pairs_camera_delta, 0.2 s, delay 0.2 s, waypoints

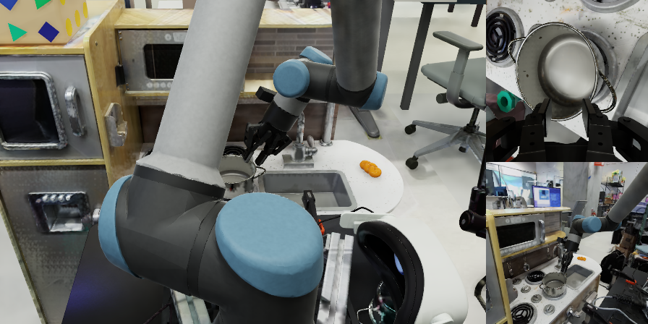R 29 -13 1122, -49 77 42, 81 21 55, 32. Camera 726, 1 -84 -55

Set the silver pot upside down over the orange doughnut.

position x=+74 y=+22 z=+25 rotation rx=-10.9 ry=-5.1 rz=+38.6 grip=+1
